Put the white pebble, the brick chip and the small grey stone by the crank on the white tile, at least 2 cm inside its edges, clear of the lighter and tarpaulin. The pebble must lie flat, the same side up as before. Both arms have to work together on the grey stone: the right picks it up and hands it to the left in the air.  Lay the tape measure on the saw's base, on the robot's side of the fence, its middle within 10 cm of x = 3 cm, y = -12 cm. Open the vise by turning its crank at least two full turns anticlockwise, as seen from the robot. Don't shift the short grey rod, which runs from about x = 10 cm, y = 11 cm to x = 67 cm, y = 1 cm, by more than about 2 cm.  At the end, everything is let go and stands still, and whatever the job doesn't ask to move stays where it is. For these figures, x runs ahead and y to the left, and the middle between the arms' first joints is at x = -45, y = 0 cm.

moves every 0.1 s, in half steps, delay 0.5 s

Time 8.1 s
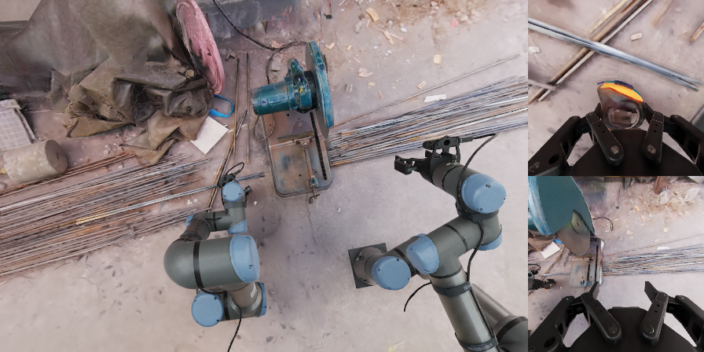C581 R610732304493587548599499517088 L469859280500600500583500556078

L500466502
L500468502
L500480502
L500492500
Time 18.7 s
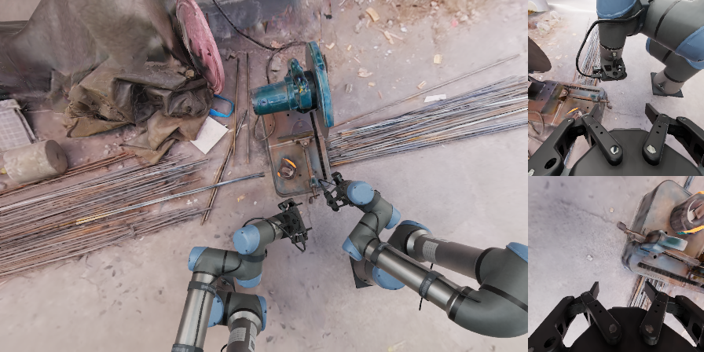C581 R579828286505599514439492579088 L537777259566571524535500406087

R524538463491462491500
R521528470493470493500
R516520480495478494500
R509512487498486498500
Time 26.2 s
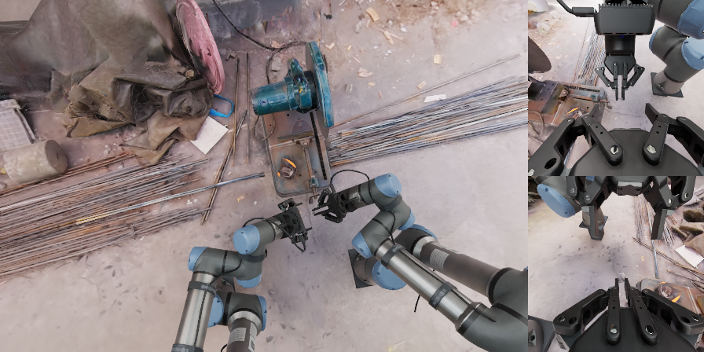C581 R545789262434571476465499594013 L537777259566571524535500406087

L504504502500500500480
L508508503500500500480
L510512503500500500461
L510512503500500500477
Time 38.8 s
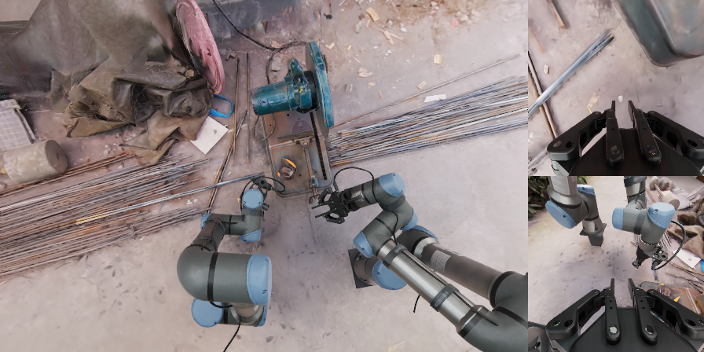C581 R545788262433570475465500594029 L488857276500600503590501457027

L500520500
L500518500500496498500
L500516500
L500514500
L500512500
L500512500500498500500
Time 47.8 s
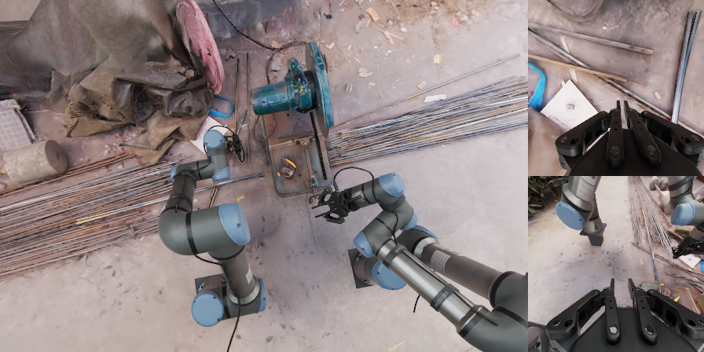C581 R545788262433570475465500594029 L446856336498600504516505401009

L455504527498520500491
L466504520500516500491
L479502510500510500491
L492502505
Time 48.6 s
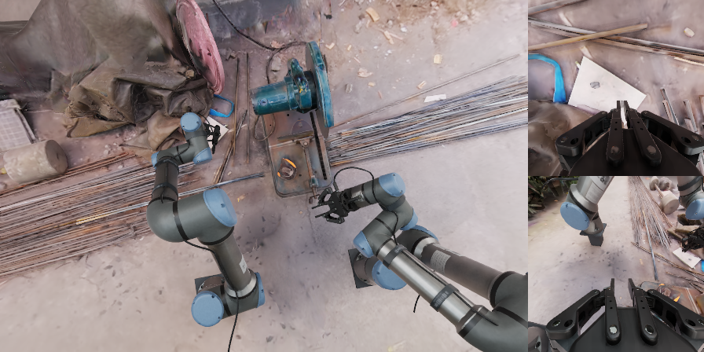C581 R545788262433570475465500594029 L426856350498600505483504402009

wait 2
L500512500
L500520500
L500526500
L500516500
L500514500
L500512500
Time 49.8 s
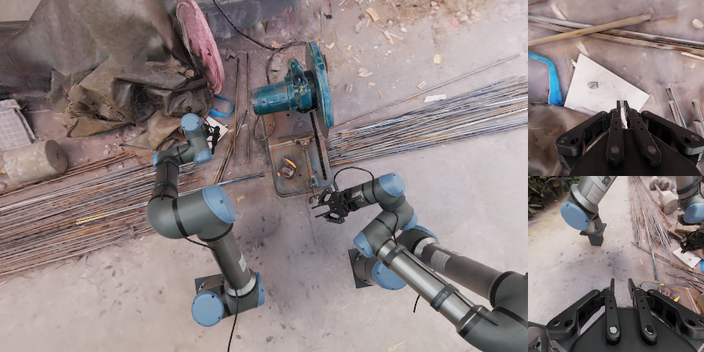C581 R545788262433570475465500594029 L426860350498600505483504402009

L500500500500500500510
hold
L500486500
L500474500
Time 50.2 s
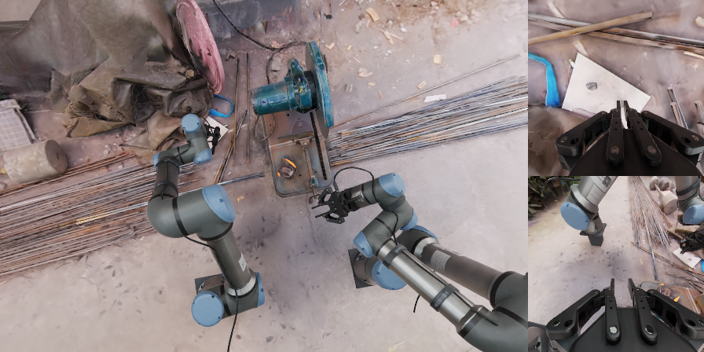C581 R545788262433570475465500594029 L426862350498600504483504402009

L500464500
L500464502
L500464502
L498468502
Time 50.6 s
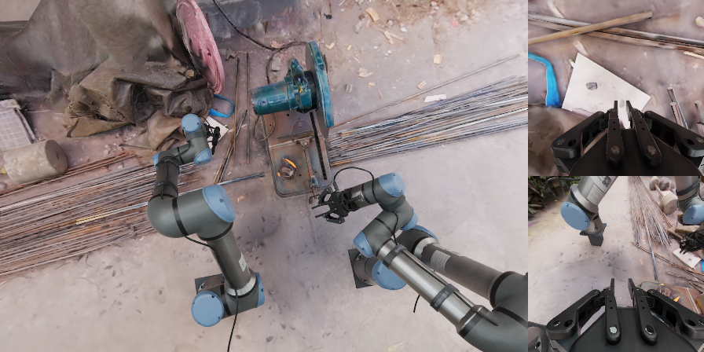C581 R545788262433570475465500594029 L426862350498600504483504402018

L500478502
L500490502
L500494500
L500496500
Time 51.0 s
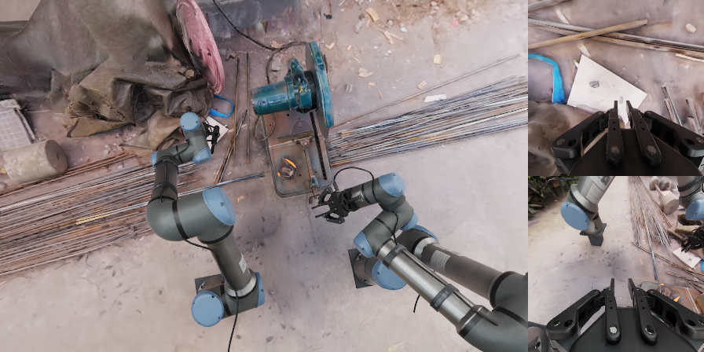C581 R545788262433570475465500594029 L426856350498600504483504402018

L500496500
hold
hold
R514502517495510494500
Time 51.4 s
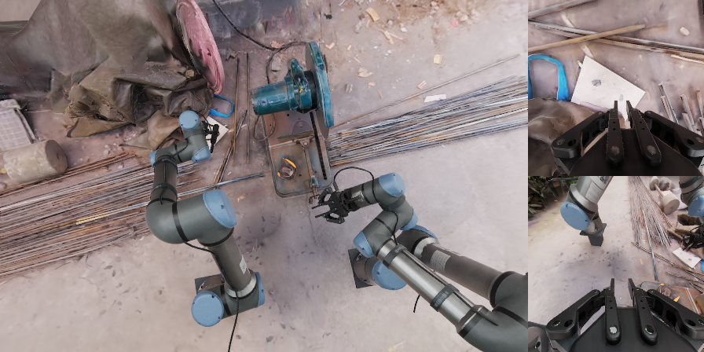C581 R545788262433570475465500594029 L426854350498600504483504402018

R550508555486536483500
R599512596473568471500
R637512610464586466500
R645508593465584470500
R609506559474560479500
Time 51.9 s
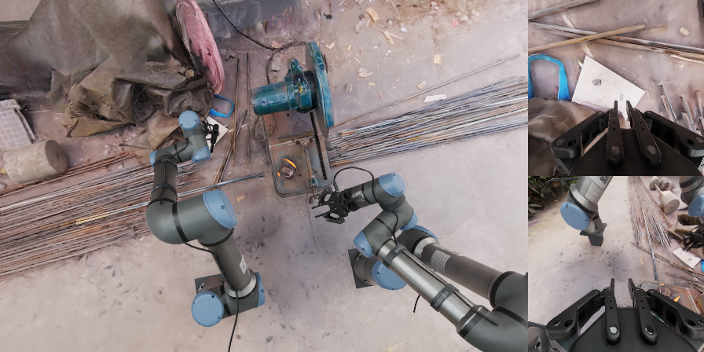C581 R545788262434571476466501594029 L426853350498600504483504402018

R553502524487530491500
R513500507496508498500
hold
hold
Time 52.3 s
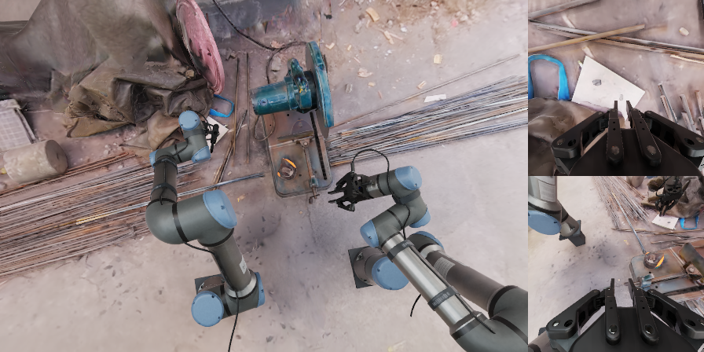C581 R567790280440580491515522596029 L426853350498600504483504402018

hold
hold
L515498494500498500500
L556494480502494498500
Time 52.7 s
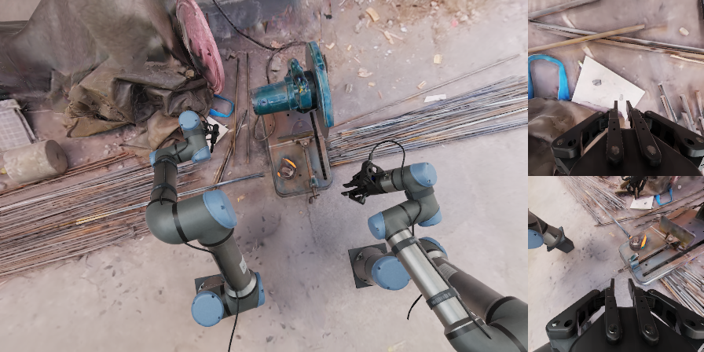C581 R574791283443582494528527592029 L426853350498600504483504402018

L616490453504490498500
L669486423504486496500
L705482389503482494500
L720480358503478492500
L721480327503476492500
L702484307503476492500
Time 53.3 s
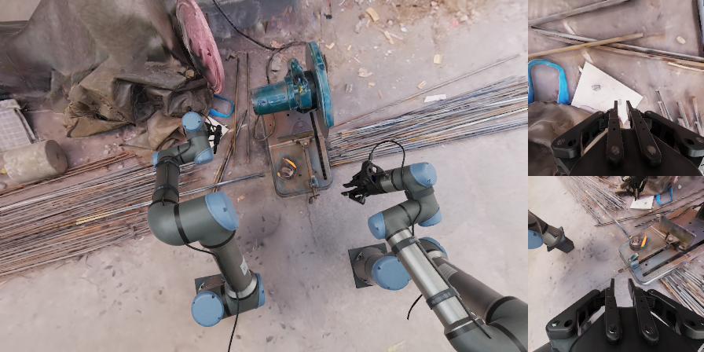C581 R574791283443582494528527592029 L435852347499600505486505401018

L677486294501478492500
L643490299501480492500
L609492319499482492500
L575496359499486494500
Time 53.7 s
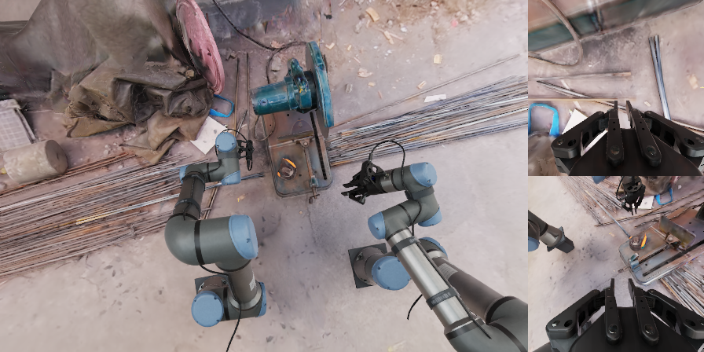C581 R574791283443582494528527592029 L474849322502600507499507400018

L542496409500492496500
L518498462
L505500491
hold
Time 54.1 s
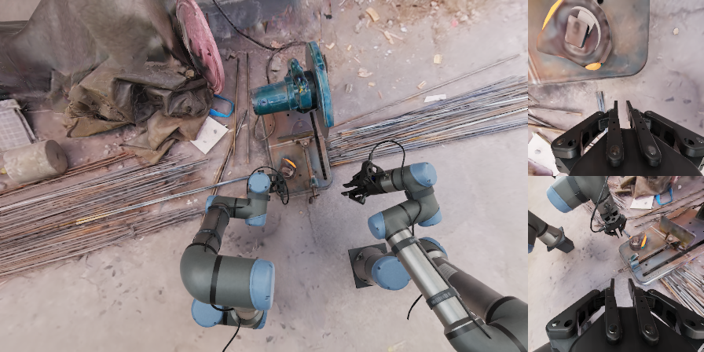C581 R574791283443582494528527592029 L502847285506600508513507401018

hold
hold
hold
L520504500
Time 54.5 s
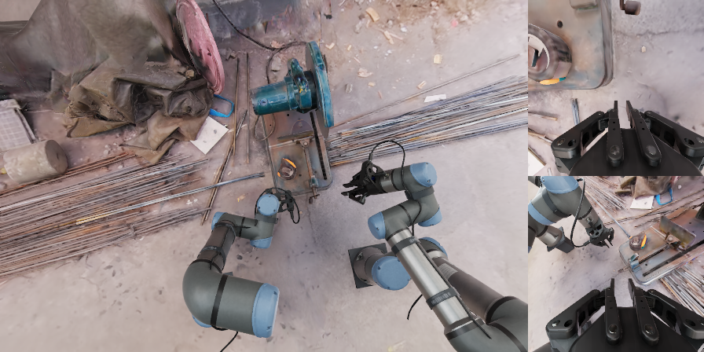C581 R574791283443582494528527592029 L507847274508599508516506402018

L569516491
L628532474
L666546454
L663548444
L617536451
L556518474
L513504493
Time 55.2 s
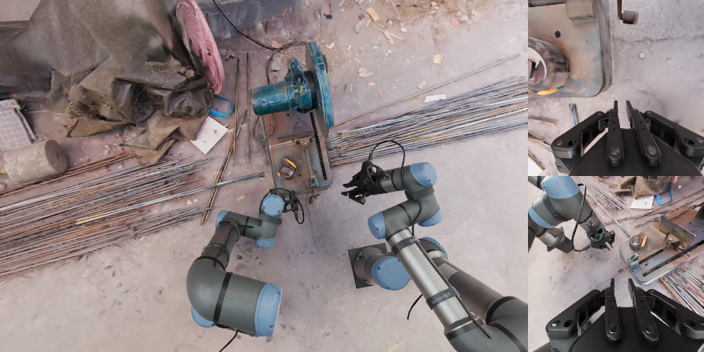C581 R574791283443582494528527592029 L518849272508599508516507402018

hold
hold
hold
L500508502500500500507
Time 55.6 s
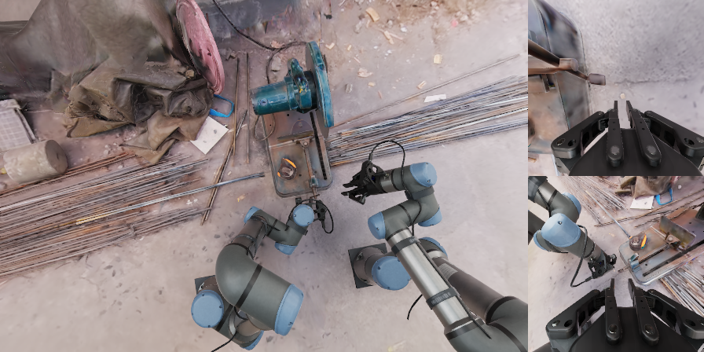C581 R574791283443582494528527592029 L541856264508599508516506402018

L500514502500500500507
L500516502500502500507
L500514500
L500512500
L502512500
L502510500
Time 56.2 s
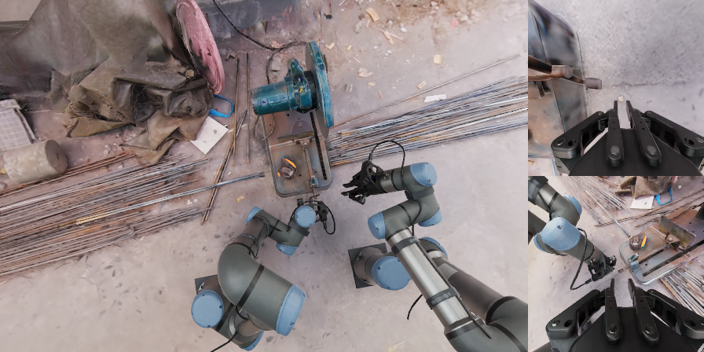C581 R574791283443582494528527592029 L541857264508599508516507402025

L502510502
L500508500
L500508500
L500508500
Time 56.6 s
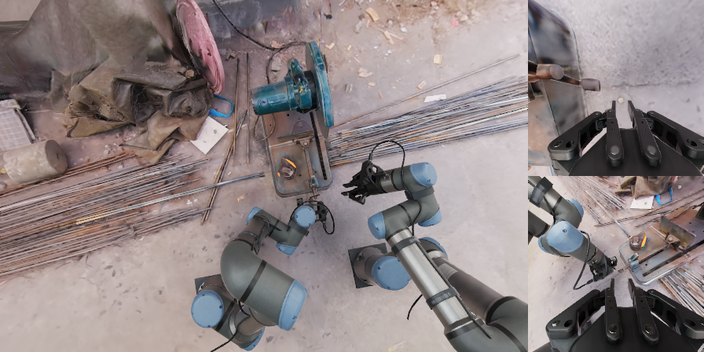C581 R574791283443582494528527592029 L541859264508599508515507401026

L500508500
L500508500
L502506500
L502506500
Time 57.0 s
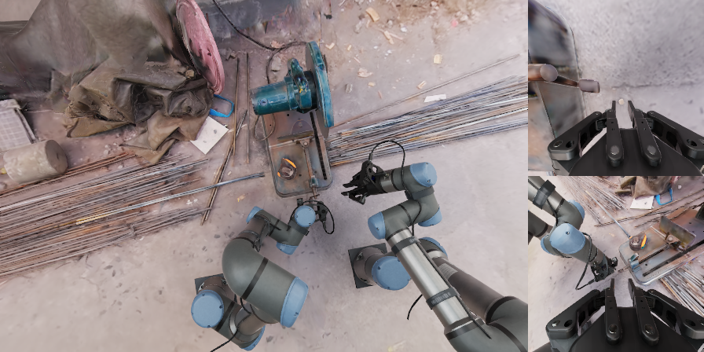C581 R574791283443582494528527592029 L541861264508599508515507401026

L502506500
L500506500
L500506500
L500506502
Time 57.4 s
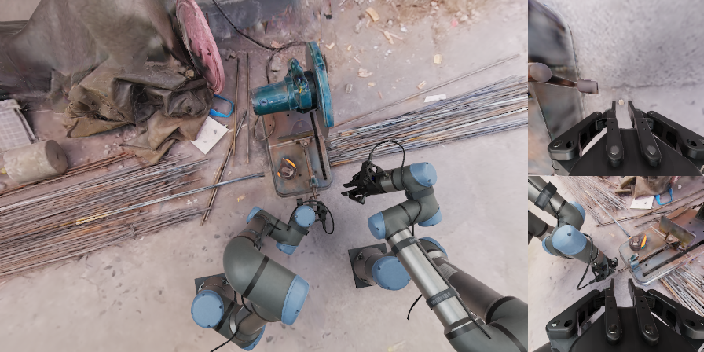C581 R574791283443582494528527592029 L541862264508599508515507401026

L500506500
L500506502
L500504500
hold
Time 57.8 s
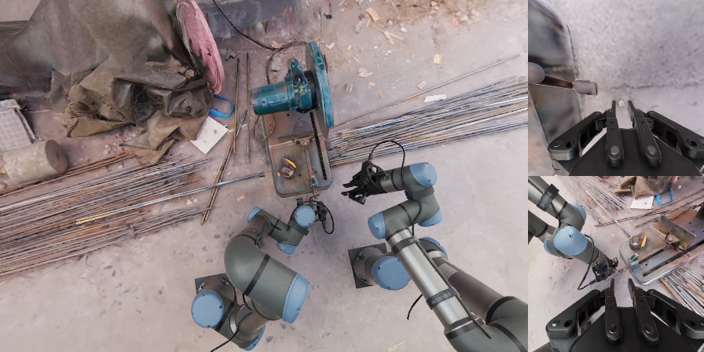C581 R574791283443582494528527592029 L542863264508599508515507401026

hold
hold
hold
L500502500500502500474
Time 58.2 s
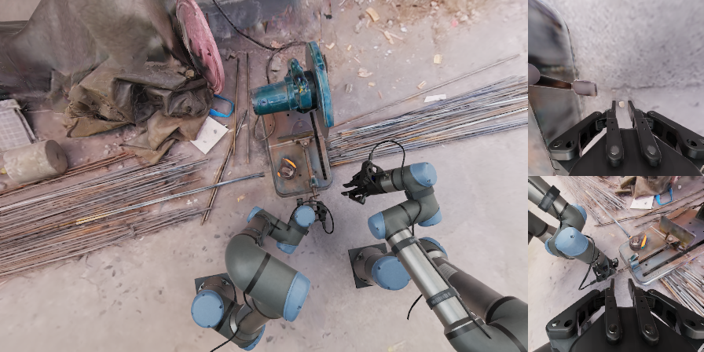C581 R574791283443582494528527592029 L542864264508599508515507401026

L500502500500502500474
L500500500500500500475
L500500500500500500489
L500500500500500500489
L500500500500500500489
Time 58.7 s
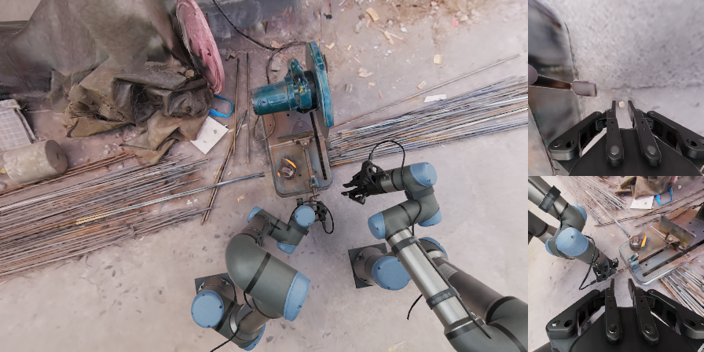C581 R574791283443582494528527592029 L542864264508599508515507401025

hold
hold
hold
hold
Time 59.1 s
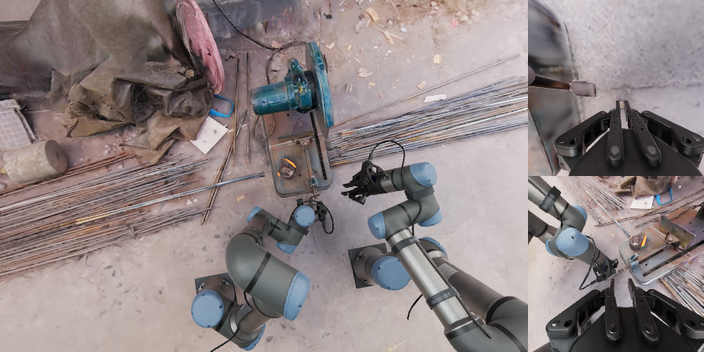C581 R574791283443582494528527592029 L542864264508599508515507401011

L496488498
L494476497
L492468497
L492468497
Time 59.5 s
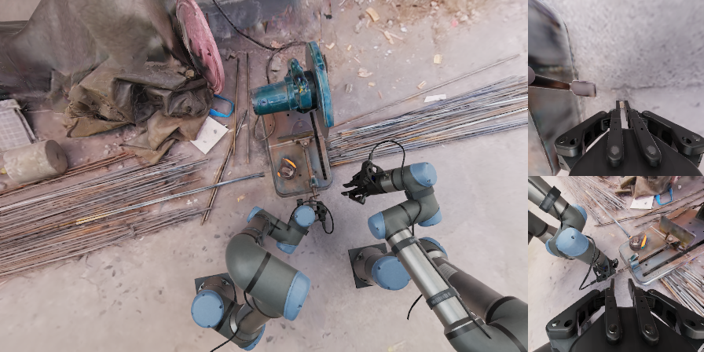C581 R574791283443582494528527592029 L542864264508599508515506401011

L492468497
L491466495
L492468497
L494476497
L498488498
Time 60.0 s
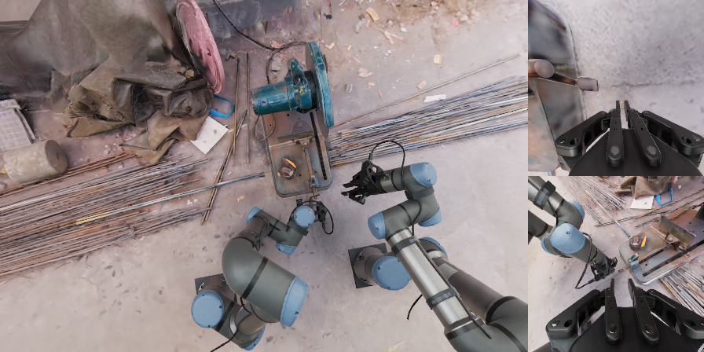C581 R573791283443582494528527592029 L540860264508599508515506401011

hold
hold
hold
L492498505500502502490
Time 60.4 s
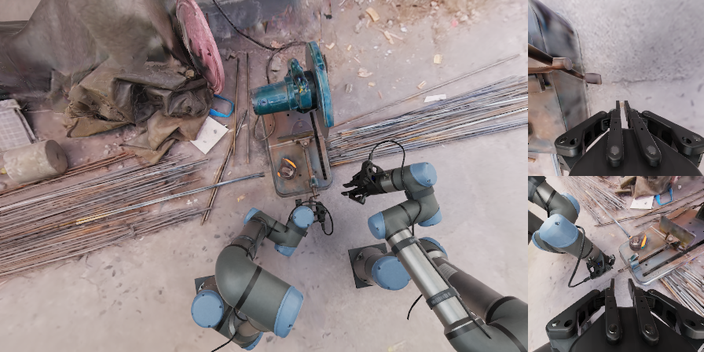C581 R573791283443582494528527592029 L539854263508599508515507401011

L469492515500508504490
L437486531499514506490
L408478542495518509490
L390476544493522509490
L387474538493522509490
L393478530493522507490
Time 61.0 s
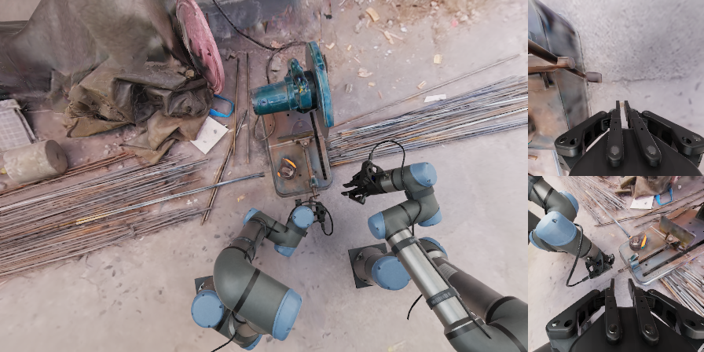C581 R573791283443582494528527592029 L537854264507599508513507401011

L414482519492518505490
L441488510494512503490
L474494505
L492498501
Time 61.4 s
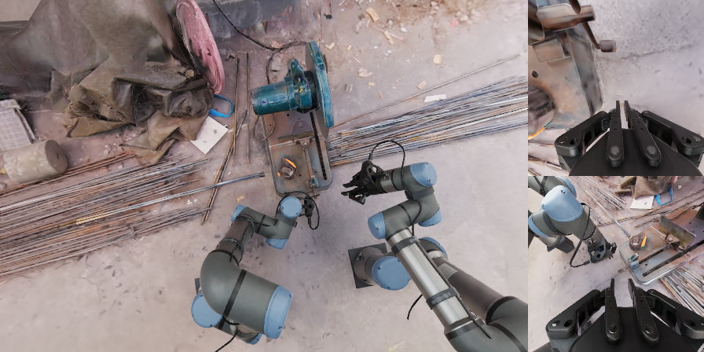C581 R573791283443582494528527592029 L519849271503600503500503400011

hold
hold
hold
L496500515
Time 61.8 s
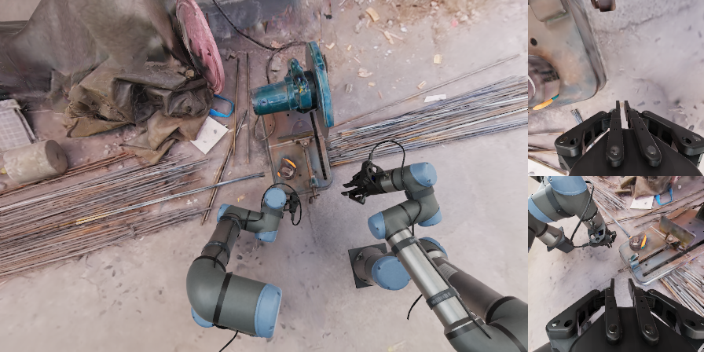C581 R573791283443582494528527592029 L507847274500600500492500400011

L482502554500504500490
L460504613500508500490
L431508664500512500490
L399512700500514500490
L365518718500516500490
L331522723500518500490
